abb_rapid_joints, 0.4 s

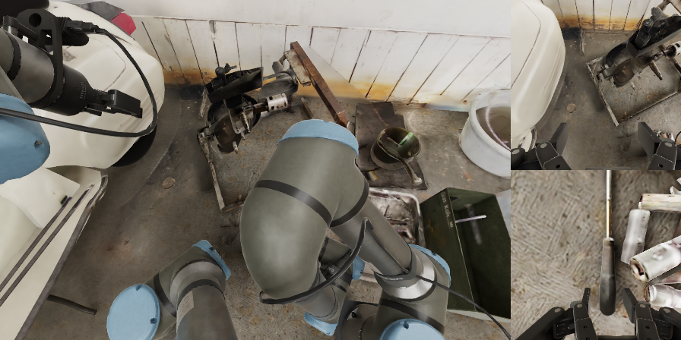R joints -22 -137 -157 20 88 -36, 219 -113 17, 1 -4 -100, 97 24 0, 45. L joints -46 -53 -110 -85 72 41, 372 340 617, 49 2 -87, 0 -100 -2, 88. Camera 73 0 939, 49 10 -87, 11 -99 -5
T_ROB_R: MoveAbsJ [-22.0,-136.7,-157.0,20.3,88.4,-36.1], vmax, fine, tool0;
T_ROB_R: g_MoveTo 45.2;
T_ROB_L: MoveAbsJ [-45.5,-53.2,-109.7,-85.3,72.1,40.7], vmax, fine, tool0;
T_ROB_L: g_MoveTo 87.6;

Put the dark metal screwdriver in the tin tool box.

T_ROB_R: MoveAbsJ [-21.8,-136.2,-156.8,19.2,88.2,-35.7], vmax, fine, tool0;
T_ROB_R: g_MoveTo 0.0;
